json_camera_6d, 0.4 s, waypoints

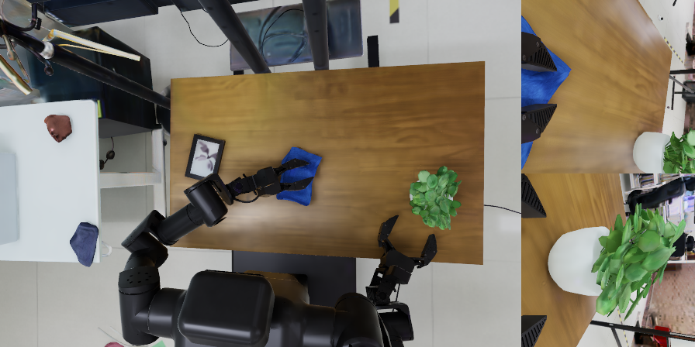R 472 143 1018, 51 -82 25, 86 48 -18, 108. L 147 -6 1075, 87 -24 42, 30 95 -7, 41. Camera 1126, -21 0 -98
{"right": {"position": [0.472, 0.143, 1.018], "rotation": [-0.034, -0.306, -0.952, 0.859, 0.477, -0.184], "gripper": 0.108}, "left": {"position": [0.147, -0.006, 1.075], "rotation": [0.381, -0.191, -0.905, 0.299, 0.951, -0.075], "gripper": 0.041}}

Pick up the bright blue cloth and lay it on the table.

{"right": {"position": [0.490, 0.100, 1.023], "rotation": [-0.038, -0.303, -0.952, 0.860, 0.476, -0.186], "gripper": 0.108}, "left": {"position": [0.107, -0.008, 1.047], "rotation": [0.322, -0.249, -0.914, 0.427, 0.899, -0.094], "gripper": 0.060}}
